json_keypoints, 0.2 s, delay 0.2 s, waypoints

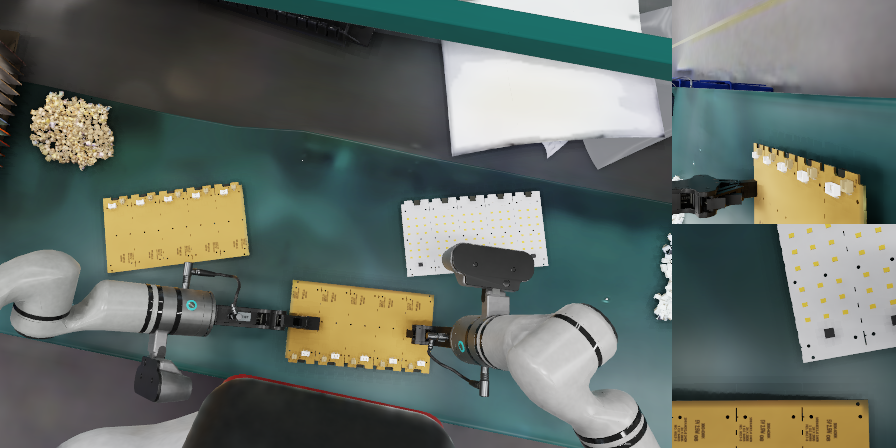R 171 -138 9, -3 23 -97, 10 -97 -23, 0. L 155 39 32, 9 -84 -54, -6 54 -84, 34. Camera 161 -8 849, 16 3 -99, 19 -98 0
{"right": {"points": [174.2, -165.1, 126.1, 169.9, -128.3, 11.5, 172.0, -147.7, 7.0]}, "left": {"points": [145.0, 139.0, 97.5, 153.8, 53.2, 9.8, 156.9, 24.1, 55.1]}}

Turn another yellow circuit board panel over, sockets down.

{"right": {"points": [174.2, -166.9, 137.6, 169.9, -130.5, 22.9, 172.0, -149.9, 18.4]}, "left": {"points": [144.1, 139.0, 100.0, 154.6, 45.0, 25.4, 155.8, 34.0, 42.1]}}
